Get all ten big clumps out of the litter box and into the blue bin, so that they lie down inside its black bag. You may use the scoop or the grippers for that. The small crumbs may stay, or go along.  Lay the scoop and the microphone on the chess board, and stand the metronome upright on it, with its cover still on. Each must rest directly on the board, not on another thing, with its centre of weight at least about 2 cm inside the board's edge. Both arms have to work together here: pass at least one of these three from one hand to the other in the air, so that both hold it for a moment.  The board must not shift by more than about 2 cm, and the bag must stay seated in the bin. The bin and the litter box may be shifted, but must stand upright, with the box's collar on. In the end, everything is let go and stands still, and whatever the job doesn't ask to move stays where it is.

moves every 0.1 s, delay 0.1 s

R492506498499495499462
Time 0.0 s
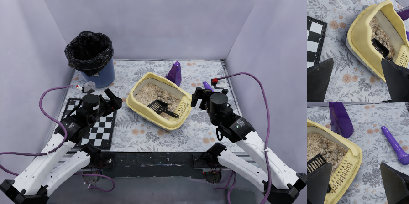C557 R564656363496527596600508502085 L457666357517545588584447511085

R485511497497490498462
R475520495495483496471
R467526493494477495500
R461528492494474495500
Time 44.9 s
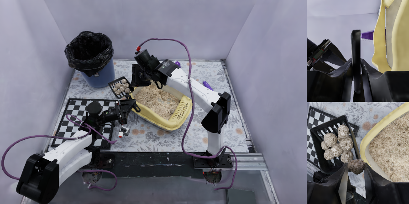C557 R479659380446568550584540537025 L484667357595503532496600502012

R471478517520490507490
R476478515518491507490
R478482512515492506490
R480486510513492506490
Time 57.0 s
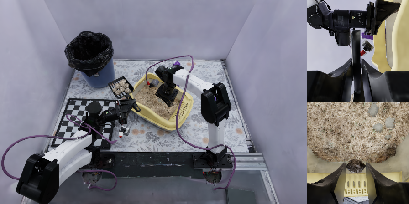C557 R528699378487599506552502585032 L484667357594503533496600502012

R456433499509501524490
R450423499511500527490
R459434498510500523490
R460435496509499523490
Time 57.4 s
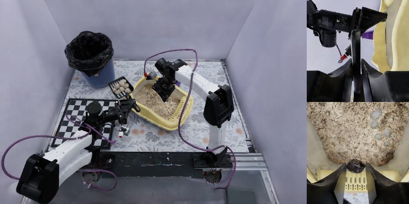C557 R519687379472595512553505585032 L484667357594503533496600502012

R459437496509499523490
R453433498511498525490
R448428498513497526490
R460440496510498521490
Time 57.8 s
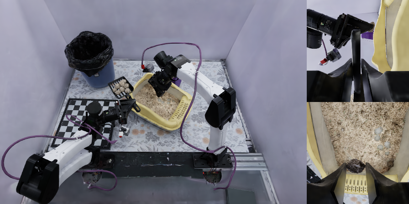C557 R511677380458589517552508585032 L484667357594503533496600502012

R461441497510498521490
R462442497510498521490
R456441497511497522490
R450439496513496523490
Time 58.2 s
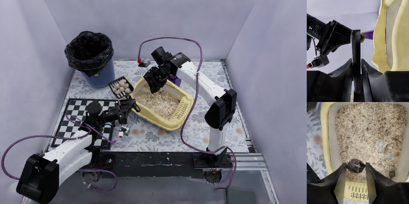C557 R503669380447583521550510586032 L484667357594503533496600502012

R446442497512496523490
R445447498512496522490
R443454499511496522490
R441464501509496521490
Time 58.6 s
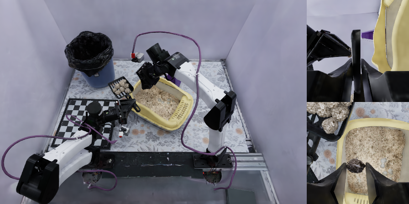C557 R491659380436572525546509589032 L484667357594503533496600502012

R440476502507496520490
R439480502506496519490
R441480502505496520490
R445479500505496520490
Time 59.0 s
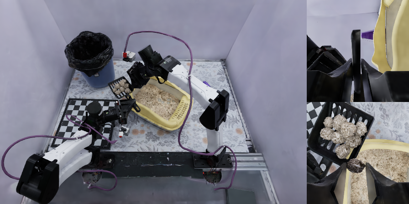C557 R478660381428564526542511590032 L484667357594503533496600501012

R453476498504496519490
R458479496503495517490 L500498499
R463482495502495515490 L500498499
R467484495502496514490
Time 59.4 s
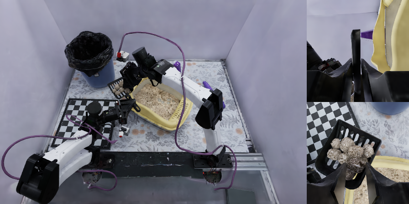C557 R468660382421556526539513591032 L484667358594503533496600501012

R470484494502496513490
R475484493502496511490
R476486492501496510490
R477487492501496509490
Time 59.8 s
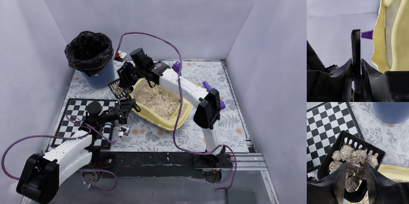C557 R463660382418551525537515592032 L484667358594503533496600501012

R477488492501496509490
R477489492501496509490
R480487492501497509490
R482487492501497508490
